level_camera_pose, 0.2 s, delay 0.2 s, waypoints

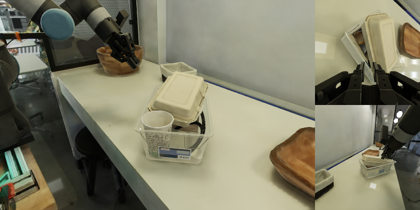R -86 179 664, 61 76 -24, 53 -61 -58, 17. Camera 402, -1 46 89, 100 3 0
R478545416561576476553439442017

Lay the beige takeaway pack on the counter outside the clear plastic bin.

R480546415563574477554437445017
